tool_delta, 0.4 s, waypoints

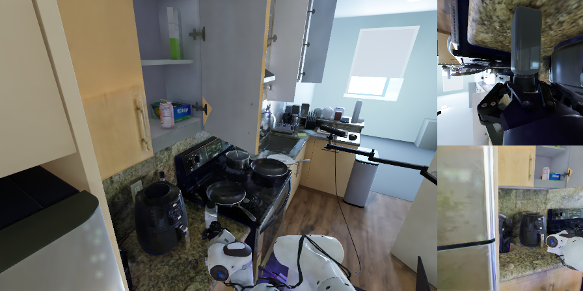R -16 841 847, -6 30 95, -100 0 -7, 53. Camera 986, 0 40 92, 100 0 0

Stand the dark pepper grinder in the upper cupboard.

R475499492500499499460
